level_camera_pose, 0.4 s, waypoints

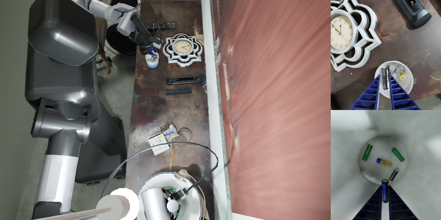R -10 977 -48, 11 99 2, 56 -5 -83, 13. L -64 1027 775, 42 91 1, -43 21 -88, 19. Camera 1117, 0 93 38, 100 0 0
R498744238511599502556495417013 L484757444542591501457521412019

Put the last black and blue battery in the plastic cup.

R502711252537592516542499409000 L484746439544590491460510409019
